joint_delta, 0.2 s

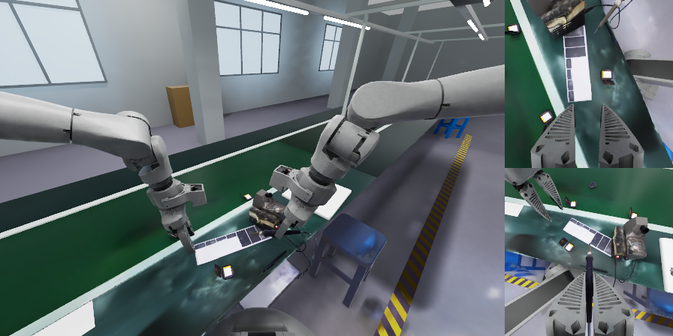R joints 42 -53 -113 -128 127 -54 -31, 265 -55 192, 18 26 -95, 81 -58 0, 14. L joints -48 61 134 -120 -59 54 -31, 295 233 117, 4 -13 -99, -95 -30 0, 63. Base. Camera -116 30 634, 87 0 -50, 0 -100 0

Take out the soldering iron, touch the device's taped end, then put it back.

R501477504499478491520495 L500500500500500500500501 B500500500
